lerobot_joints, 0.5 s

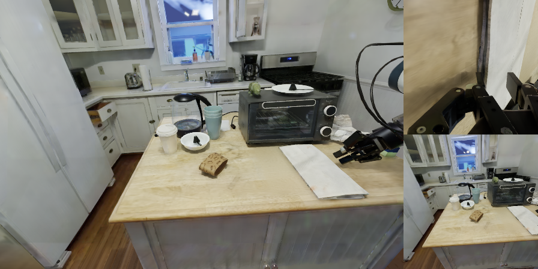R joints -32 10 -14 -153 85 132 -77, 365 -185 39, 61 40 -69, 45 54 71, 34. Camera 293 475 404, 71 -54 -45, -63 -78 -6
{"j1.pos": -32.2, "j2.pos": 10.3, "j3.pos": -13.7, "j4.pos": -152.8, "j5.pos": 84.5, "j6.pos": 132.5, "j7.pos": -77.0, "grip.pos": 39}

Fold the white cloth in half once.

{"j1.pos": -37.3, "j2.pos": -8.0, "j3.pos": -19.1, "j4.pos": -158.0, "j5.pos": 61.9, "j6.pos": 129.7, "j7.pos": -60.7, "grip.pos": 57}
